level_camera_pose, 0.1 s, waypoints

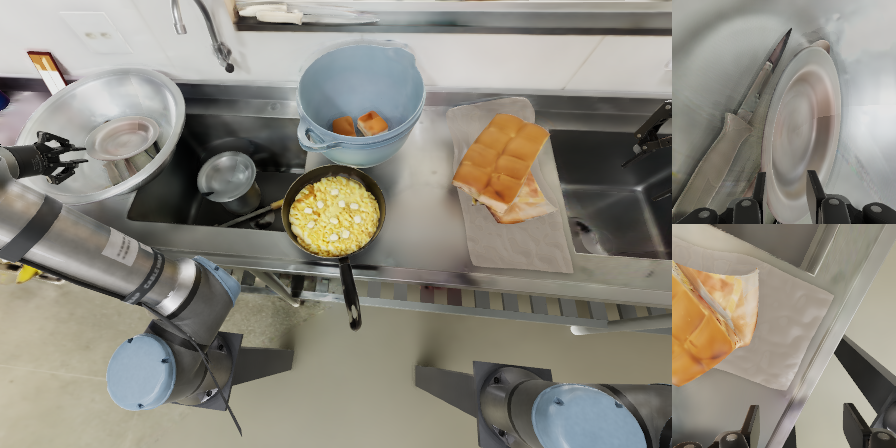R 455 419 248, -8 100 -3, 34 0 -94, 60. L -759 647 514, 19 72 67, 19 -70 69, 30. Camera 763, -5 91 40, 100 6 0
R614605312492600497534500406060 L310662379519572567519430569030

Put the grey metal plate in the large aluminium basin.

R614605312491600497534500406060 L308640372519572567519430569060
